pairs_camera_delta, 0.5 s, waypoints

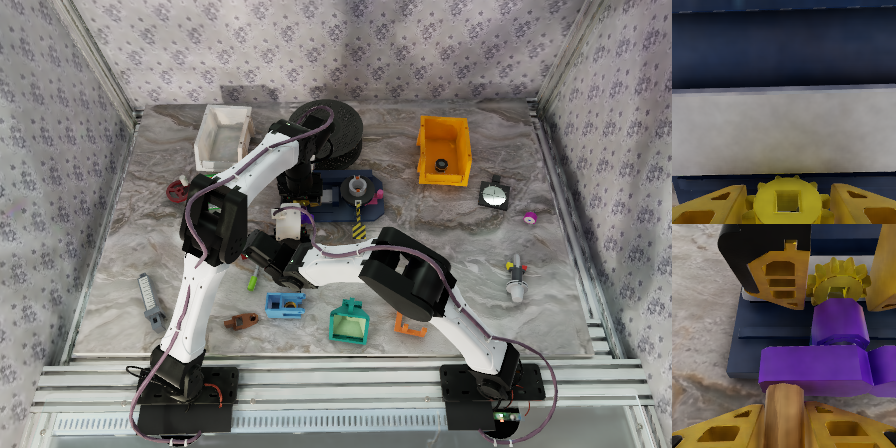R -104 13 1045, -3 -47 88, 100 -4 1, 14. L -79 -52 1073, 1 47 88, 100 -1 -1, 32. Camera 947, -1 -49 -87

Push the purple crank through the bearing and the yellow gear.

R: position x=+4 y=-7 z=+3 rotation rx=+0.4 ry=+0.7 rz=+0.7 grip=-3 | L: position x=+1 y=+2 z=-1 rotation rx=-0.3 ry=-0.3 rz=+0.1 grip=-3
